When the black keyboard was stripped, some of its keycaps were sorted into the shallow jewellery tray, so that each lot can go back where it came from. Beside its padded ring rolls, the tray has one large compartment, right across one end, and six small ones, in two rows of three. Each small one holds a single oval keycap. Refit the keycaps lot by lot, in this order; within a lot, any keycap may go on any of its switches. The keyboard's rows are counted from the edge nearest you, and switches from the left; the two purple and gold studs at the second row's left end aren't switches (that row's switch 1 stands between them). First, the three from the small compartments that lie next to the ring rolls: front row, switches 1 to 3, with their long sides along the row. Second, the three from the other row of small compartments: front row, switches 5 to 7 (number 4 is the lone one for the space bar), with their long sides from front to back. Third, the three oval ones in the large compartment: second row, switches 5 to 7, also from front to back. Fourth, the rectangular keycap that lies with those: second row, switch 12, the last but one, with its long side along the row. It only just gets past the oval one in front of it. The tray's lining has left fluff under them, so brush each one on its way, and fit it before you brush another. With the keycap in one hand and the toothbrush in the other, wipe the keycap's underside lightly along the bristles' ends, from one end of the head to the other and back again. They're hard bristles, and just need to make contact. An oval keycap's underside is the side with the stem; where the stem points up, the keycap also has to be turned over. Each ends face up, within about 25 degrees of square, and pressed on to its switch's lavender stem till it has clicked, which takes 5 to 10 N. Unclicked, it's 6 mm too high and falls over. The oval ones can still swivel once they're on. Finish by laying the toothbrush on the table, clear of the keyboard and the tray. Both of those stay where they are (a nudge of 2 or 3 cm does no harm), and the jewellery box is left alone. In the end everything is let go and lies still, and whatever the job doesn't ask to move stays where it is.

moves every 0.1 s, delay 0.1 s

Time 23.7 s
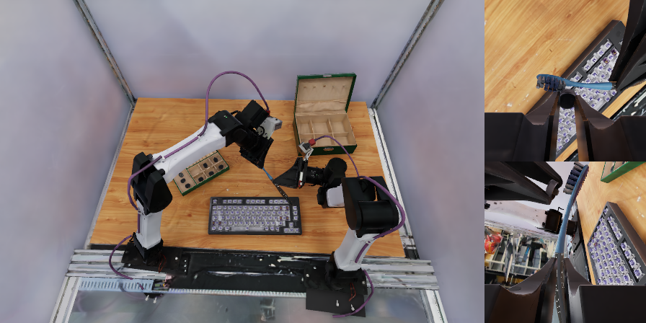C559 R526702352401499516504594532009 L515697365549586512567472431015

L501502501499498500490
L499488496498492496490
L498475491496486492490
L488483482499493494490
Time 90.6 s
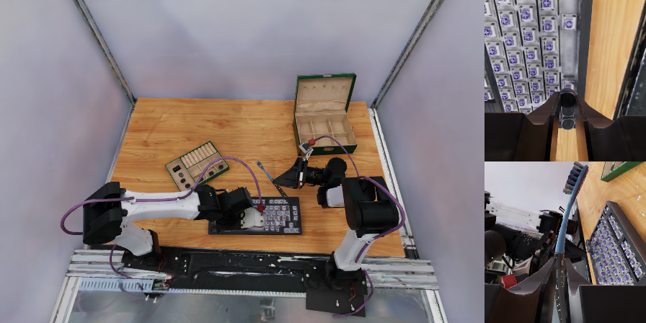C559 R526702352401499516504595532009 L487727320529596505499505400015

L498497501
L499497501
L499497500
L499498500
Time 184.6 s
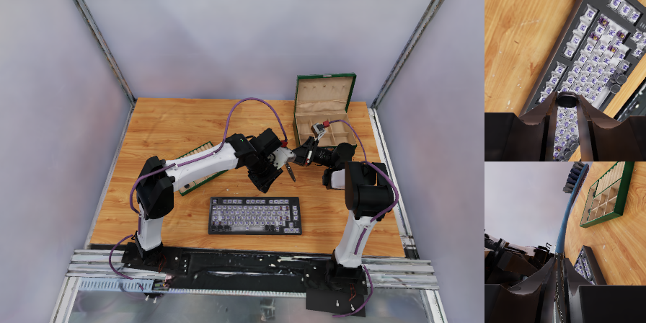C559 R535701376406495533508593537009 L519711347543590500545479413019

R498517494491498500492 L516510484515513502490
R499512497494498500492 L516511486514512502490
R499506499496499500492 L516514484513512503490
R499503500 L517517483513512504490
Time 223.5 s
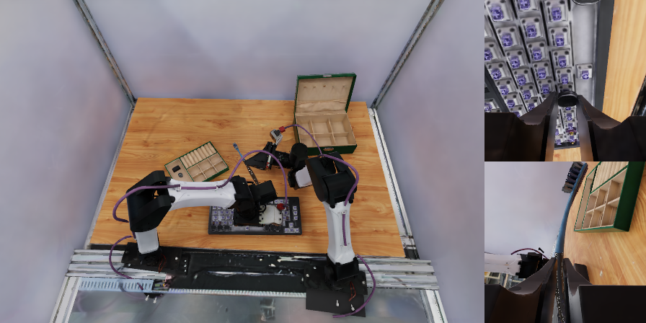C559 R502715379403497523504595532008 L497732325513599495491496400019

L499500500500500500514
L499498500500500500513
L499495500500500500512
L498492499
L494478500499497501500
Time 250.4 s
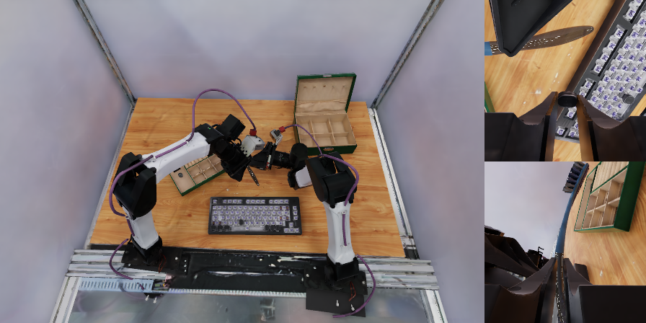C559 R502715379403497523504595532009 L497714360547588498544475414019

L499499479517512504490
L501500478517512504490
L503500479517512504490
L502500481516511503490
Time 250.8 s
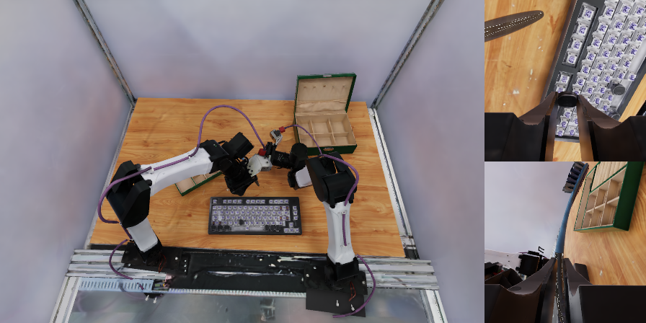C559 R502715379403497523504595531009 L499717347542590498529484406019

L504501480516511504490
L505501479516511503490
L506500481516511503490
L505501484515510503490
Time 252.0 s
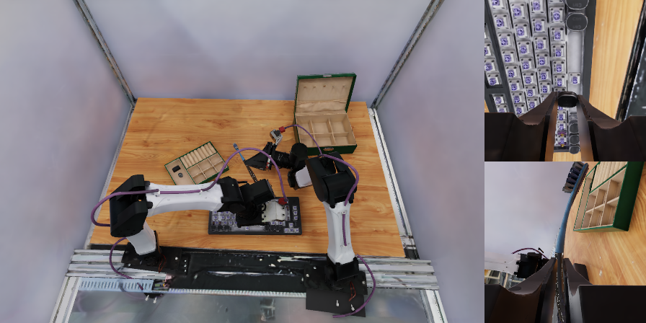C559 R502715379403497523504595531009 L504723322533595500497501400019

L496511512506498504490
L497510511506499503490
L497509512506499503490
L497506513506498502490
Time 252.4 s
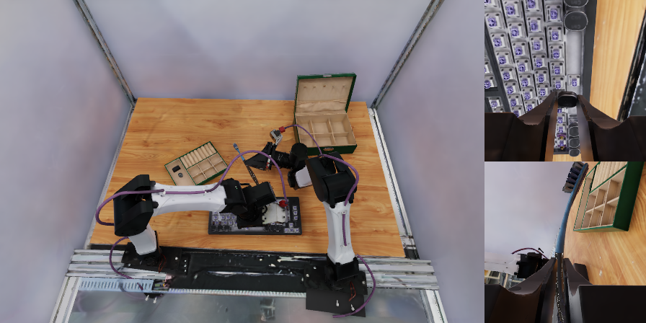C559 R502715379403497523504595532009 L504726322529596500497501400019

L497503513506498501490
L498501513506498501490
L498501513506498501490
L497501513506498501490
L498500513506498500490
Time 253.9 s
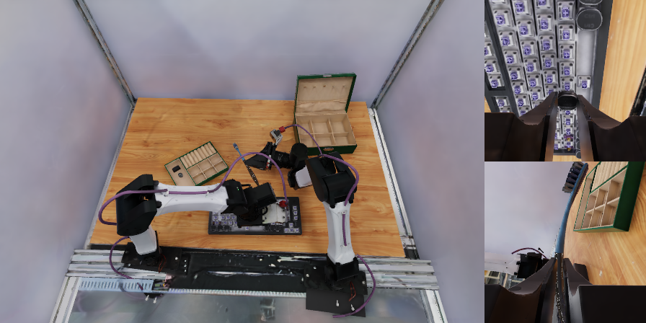C559 R502715379403497523504595532008 L503727325527596505497506400019

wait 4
L499505499499500501490
L498511500499500503490
L498514500499500503490
L500515500
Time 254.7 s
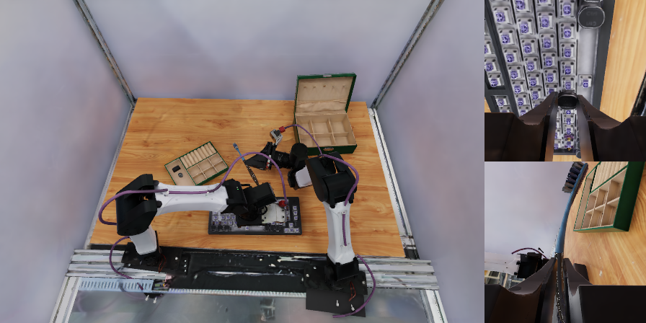C559 R502715379403497523504595532008 L503728325527596505498506400019

L496522499498500505490
L493526498498500507490
L489529496497500509490
L483532495497500511490
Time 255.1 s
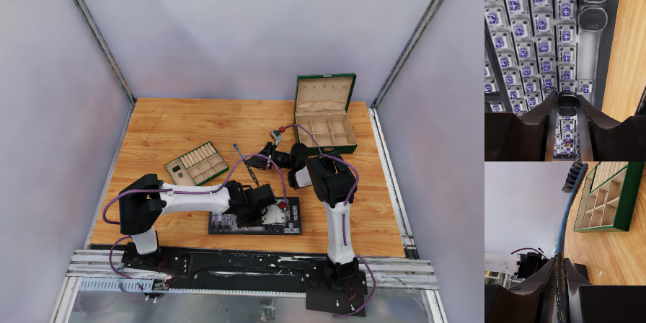C559 R502715379403497523504595532008 L503731325526597504498505400019

L478537494496500513490
L474542492496500515490
L473537492496500515490
L473537492496500515490
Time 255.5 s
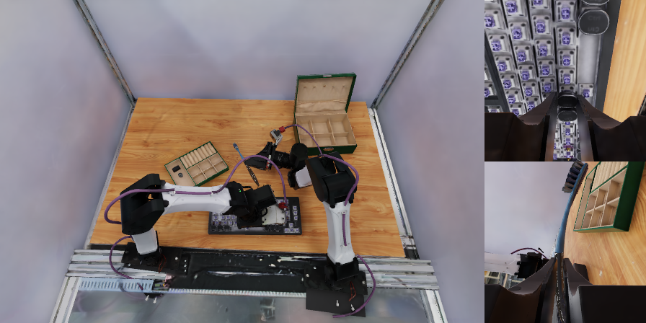C559 R502715379403497523504595532008 L503732325525597504497505400019

L482525495497500511490
L491514498498500506490
L495507499499500504490
L499501500500500502490
hold
L499502500
L499502500
L499502500
L499502500
L499502500
L499502500
L499502500
L499502500
L499502500
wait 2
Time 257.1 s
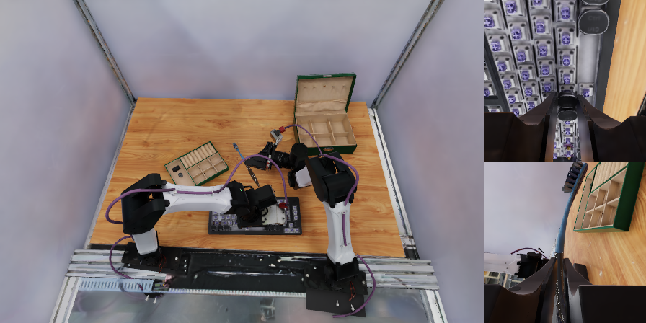C559 R502715379403497523504595532008 L503732325524597504497505400019

hold
L499500499500500500514
L499497499500500500512
L499495499499500500511
L500492499
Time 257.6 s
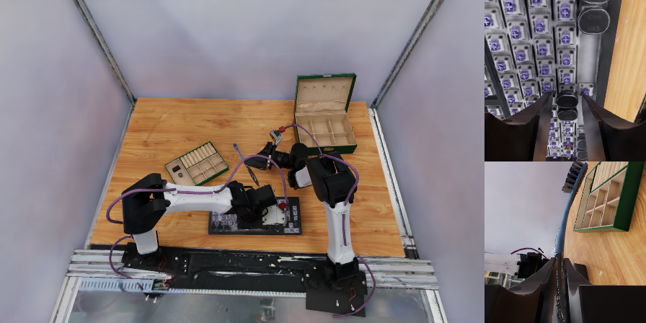C559 R502715379403497523504595532008 L502732325523597504497505400031

L499477502
L498462505500498498500
L488464515499495499500
L476470523499492500500
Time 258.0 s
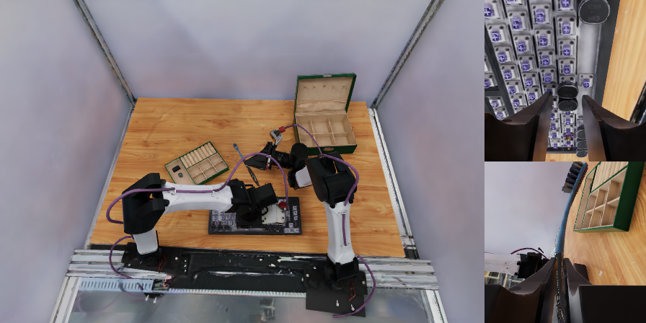C559 R502715379403497523504595532008 L501729325520598503498504400031

L465479527498490502500
L461484527497490502500
L461489525497490502500
L460492523497491502500
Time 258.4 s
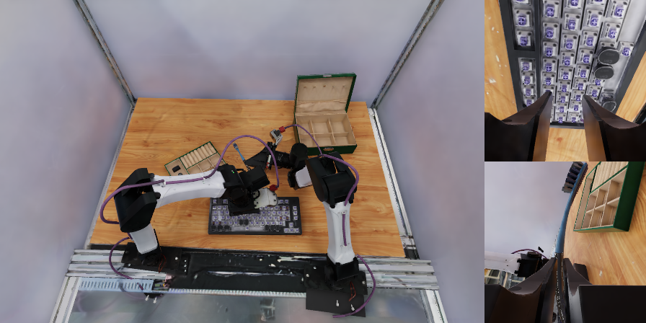C559 R502715379403497523504595532008 L492725335516599505511503401031

L459494522496491503500
L460494521496492503500
L461494521496492502500
L461494521496492502500
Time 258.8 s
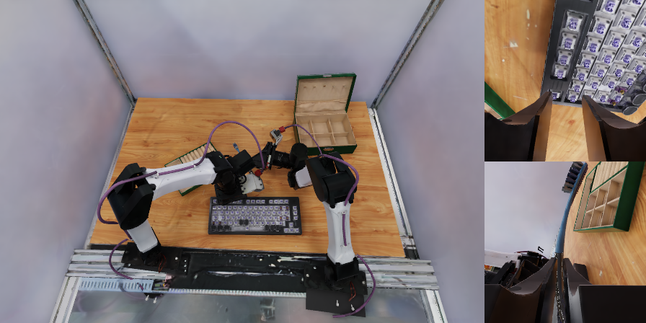C559 R502715379403497523504595532008 L480725345510599504524502403031

L461495521496492502500
L461495521496492502500
L462495521496492502500
L464496522496492503500
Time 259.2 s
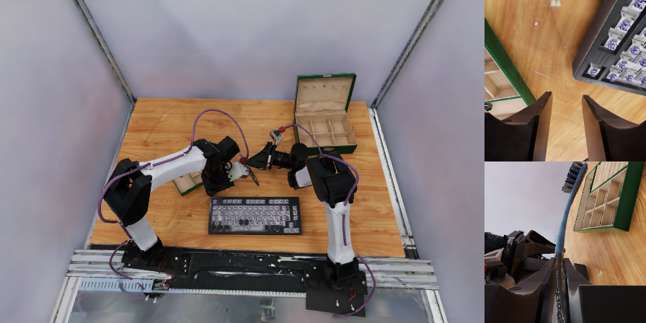C559 R502715379403497523504595532008 L468725353505600502535500407031

L465496524496492503500
L466497526496492503500
L465497527497491504500
L464497526497491504500
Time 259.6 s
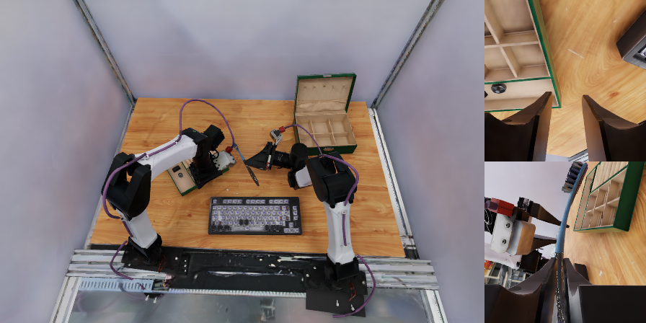C559 R502715379403497523504595532008 L456725362501600498547498412031

L464496527498492504500
L465496525498492504500
L469496522498494504500
L474496517498495504500
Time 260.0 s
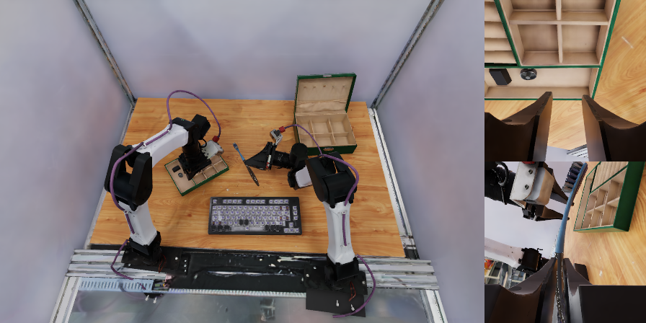C559 R502715379403497523504595532008 L445726371497600496557498418031

L484496509498498503500
L488499505499499502500
L491502504499499501500
L491504505
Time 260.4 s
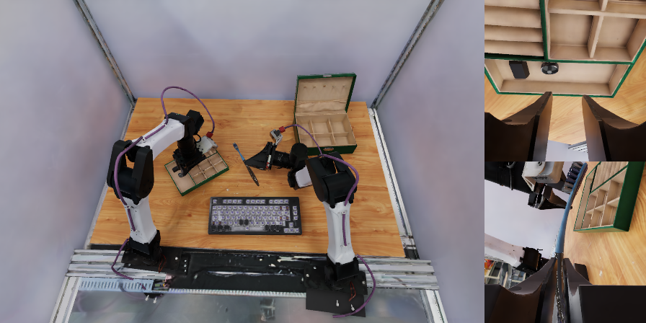C559 R502715379403497523504595532008 L440726374494600493560498420031

L491505505500499501500
L493504506501499500500
L494503507501499500500
L494504507
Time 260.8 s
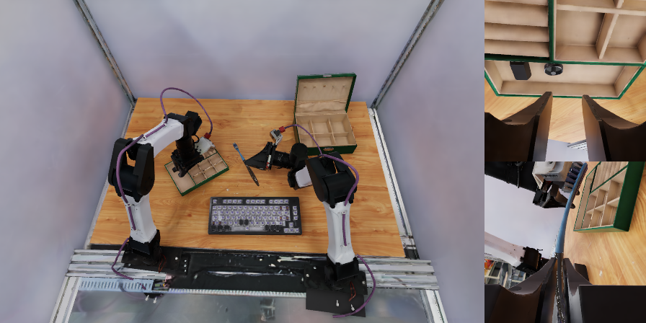C559 R502715379403497523504595532008 L438729374493599491562497421031

L494505508501499500500
L496502508
L498499507
L499497507503500499500
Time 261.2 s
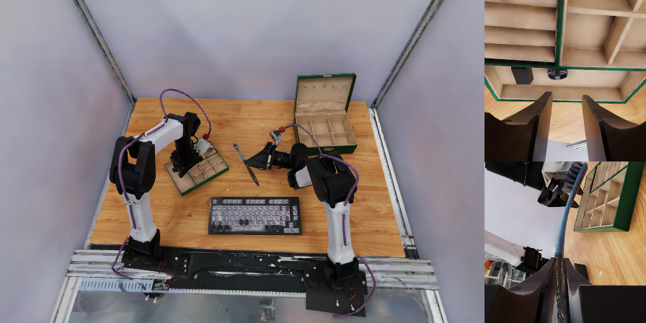C559 R502715379403497523504595532008 L436731375492599489563496422031

L500496507504500499500
L500496506503500499500
L500496505503500499500
L500496504
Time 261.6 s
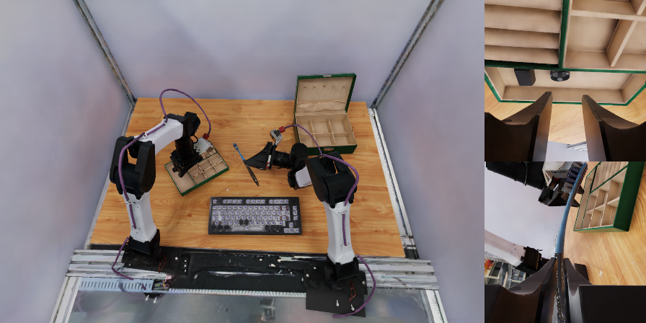C559 R502715379403497523504595532008 L436731376492599490563497422031

L500496502
L500496501
L500496501
L500497501
L500497501
L500497500
L500497500
L500497500
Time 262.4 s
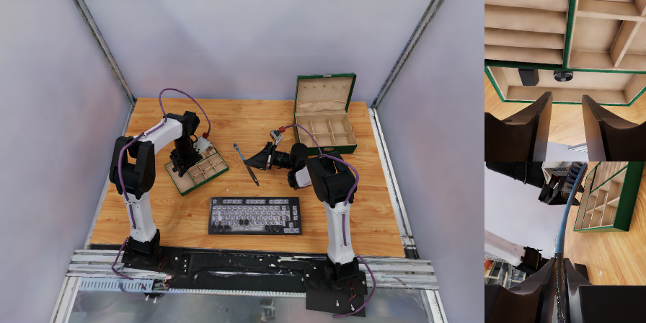C559 R502715379403497523504595532008 L436731376493599491563497422031

hold
hold
hold
hold
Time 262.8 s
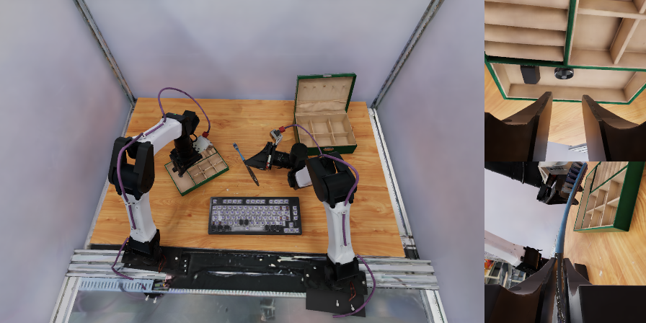C559 R502715379403497523504595532008 L436730377493599492563498422031

hold
L499504500500498500500
L497506500500496500500
L496508500500493500500
L495511499499492500500
L496511497498492501500
L498511495498494501500
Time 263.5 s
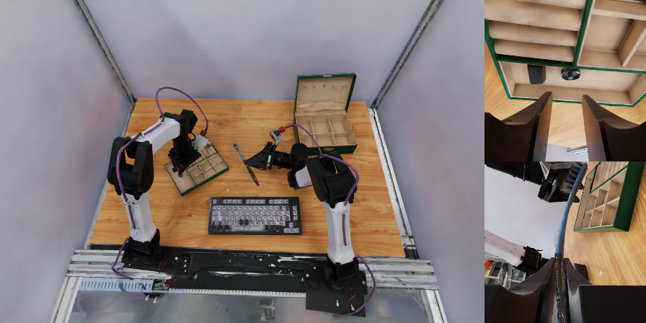C559 R502715379403497523504595532008 L435730378494600494566499425031

L499510494497496501500
L500510494497497501500
L499510493496497501500
L499510493496497501500
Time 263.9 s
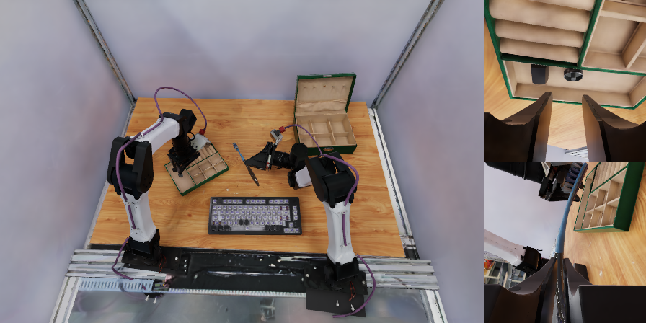C559 R502715379403497523504595532008 L435730378494600494567500426031

L499510493496498501500
L499509494497499501500
L499508496
L500505498
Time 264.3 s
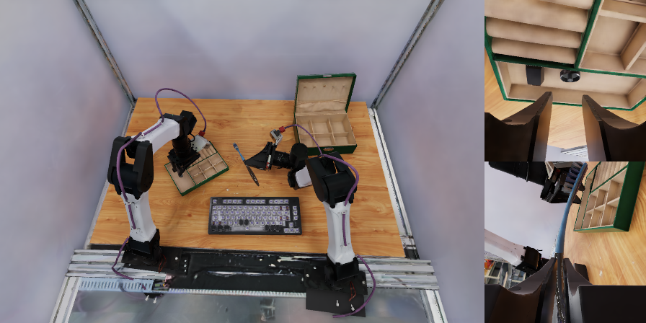C559 R502715379403497523504595532008 L434732377494599492569499427031

hold
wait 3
L500503500
L500507500
L500507500
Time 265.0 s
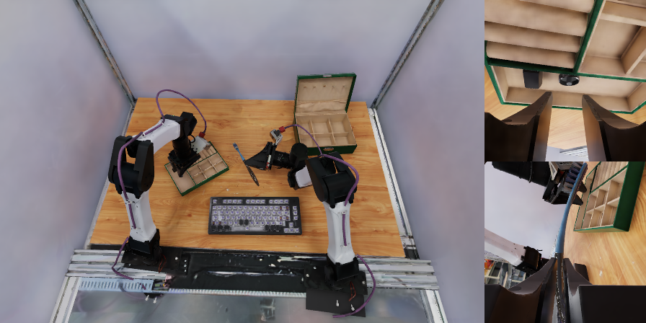C559 R502715379403497523504595532008 L434733377493599492569498428031

L500509500
L501509500
L501509500
L501508500
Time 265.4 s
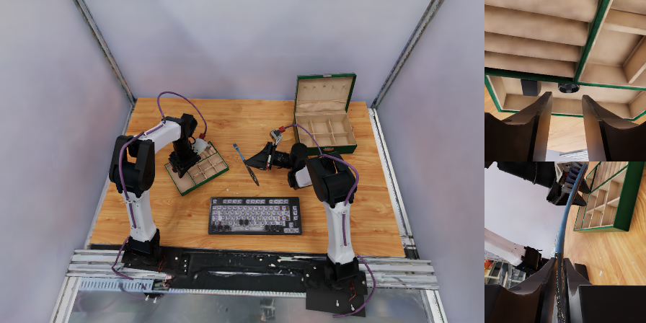C559 R502715379403497523504595532008 L434736377493599491569498428031

L501507501
L501505501
L501503500
hold
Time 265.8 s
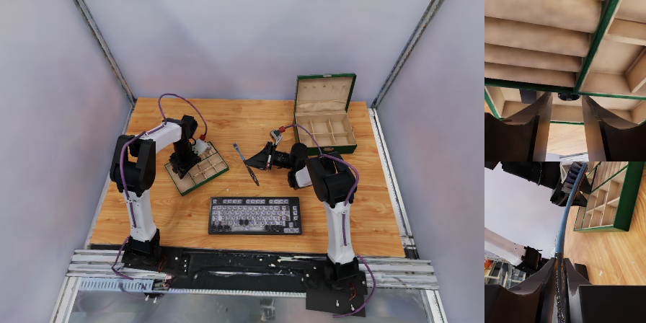C559 R502715379403497523504595532008 L434738377493599491569498428031

hold
hold
L500500499500500500470
L500500499499500500470
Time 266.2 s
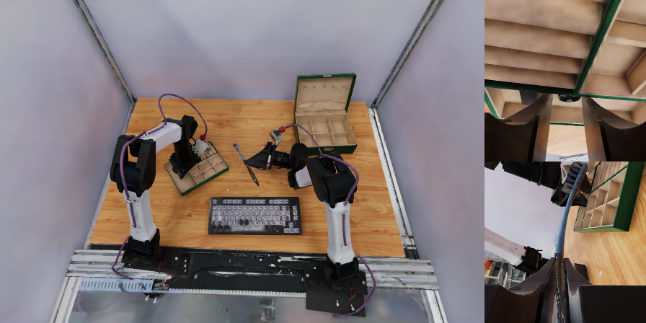C559 R502715379403497523504595532008 L434738377493599492569498428025

L500500500500500500482
L500500500500500500482
L500500500500500500482
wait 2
L500480500
L500461500
L500445505503501496490
L500434510506502492490
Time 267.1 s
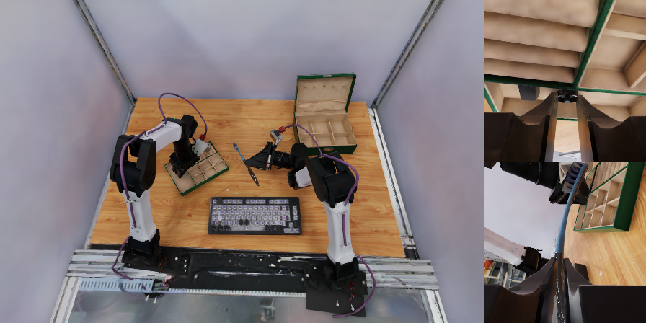C559 R502715379403497523504595532008 L434735377493599490569498428019

L499441513509505485490
L498453515511507480490
L499470516512509476490
L502479519513511474490
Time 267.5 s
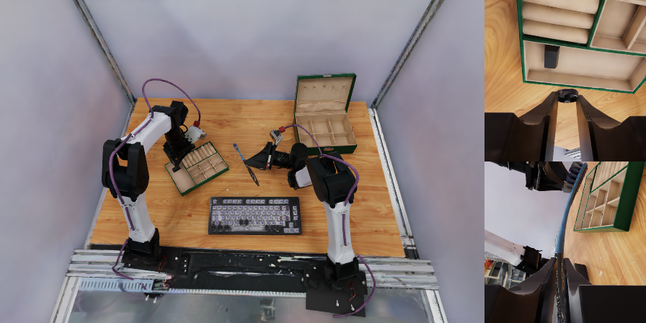C559 R502715379403497523504595532008 L433722381503600498568496427019

L505484522515512473490
L507486525517513472490
L508486527519513471490
L509484529521514470490
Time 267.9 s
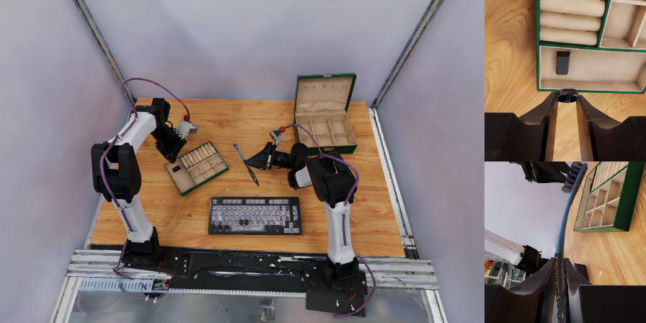C559 R502715379403497523504595532008 L430721385525597505563488423019

L510483529522514470490
L511481530522514470490
L512481530522514470490
L512482530522513470490
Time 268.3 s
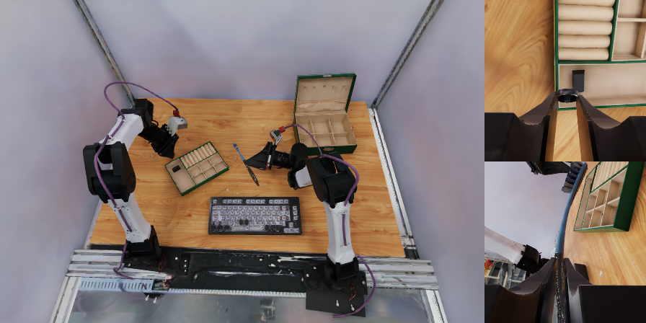C559 R502715379403497523504595532008 L429721392547587516554485417019

L511485529521513470490
L510487530521513470490
L509485530521513470490
L508482531522512469490
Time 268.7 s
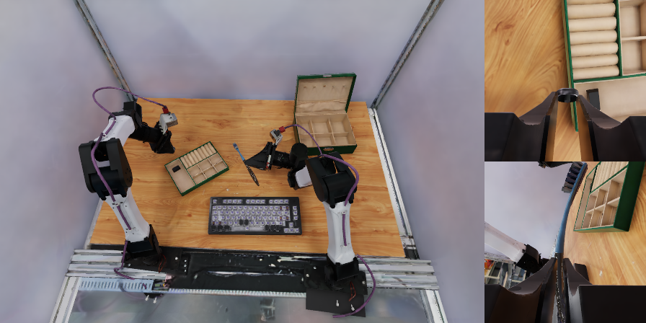C559 R502715379403497523504595532008 L429721398568571521544484412019

L507479532524512469490
L507479530524511469490
L507488526523510468490
L507496522521509468490
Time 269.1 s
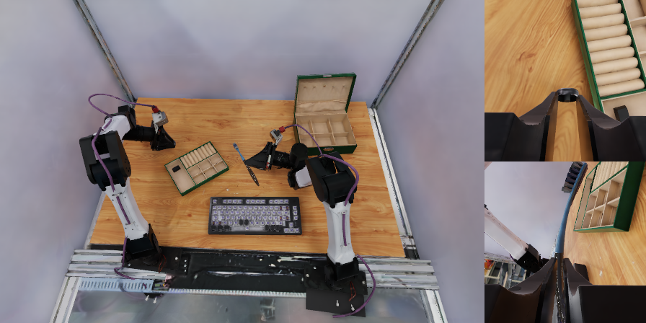C559 R502715379403497523504595532008 L429723406584549524533490406019

L507504514517506473490
L506505508513503478490
L506500504511500484490
L504495506510499487490
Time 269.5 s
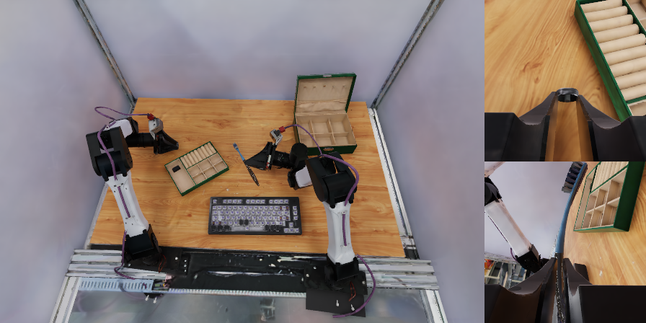C559 R502715379403497523504595532008 L430731409593530522525492403019

L502491507509498489490
L501495506507498490490
L500497505505498492490
L500497505505498492490
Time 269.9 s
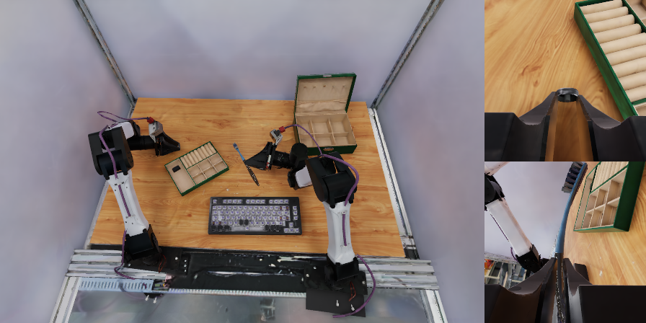C559 R502715379403497523504595532008 L431733409594525522524495403019

L500497505505498493490
L500497506505498493490
L499497506505498493490
L499498506505498493490
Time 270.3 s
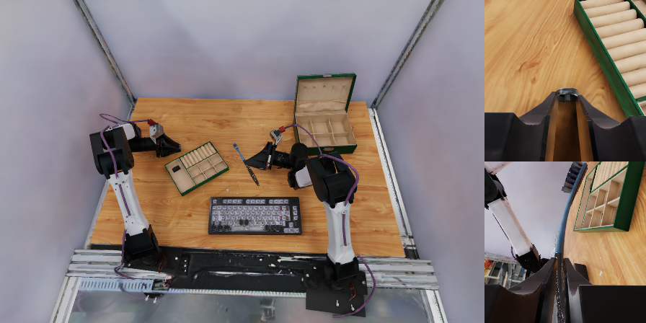C559 R502715379403497523504595532008 L431735409595523522524496403019

L499497505504498494490
L498497504503498496490
L498497504502499498490
L498498504502499498490
